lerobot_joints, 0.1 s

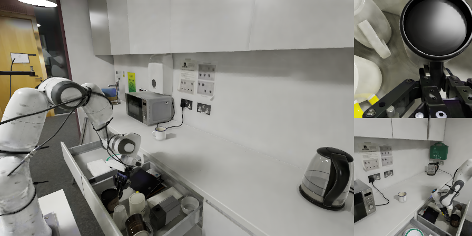R joints -1 24 8 -132 -11 126 -2, 383 25 -129, -48 -17 -86, -32 95 -1, 18. Camera 82 -775 580, 64 70 -31, 74 -67 2
{"j1.pos": -0.9, "j2.pos": 23.7, "j3.pos": 7.6, "j4.pos": -131.7, "j5.pos": -11.0, "j6.pos": 125.5, "j7.pos": -2.4, "grip.pos": 20}

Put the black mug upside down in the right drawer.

{"j1.pos": -0.7, "j2.pos": 27.9, "j3.pos": 7.2, "j4.pos": -128.8, "j5.pos": -12.1, "j6.pos": 126.8, "j7.pos": -3.3, "grip.pos": 0}
